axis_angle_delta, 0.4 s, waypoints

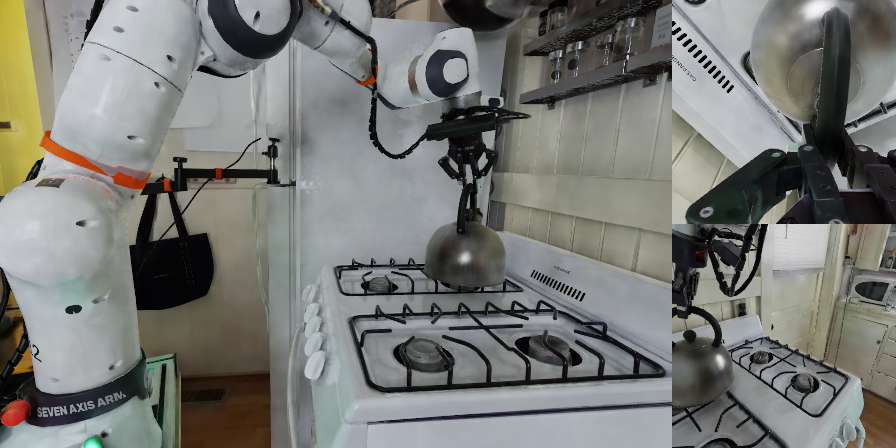R 755 113 246, 30 5 -95, -55 83 -13, 18. Camera 127 -488 293, 41 90 -17, 91 -41 2

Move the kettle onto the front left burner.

position: 0.1 0.3 -0.3; rotation: 0.31 -0.66 -0.68 0.9; gripper: 0.0
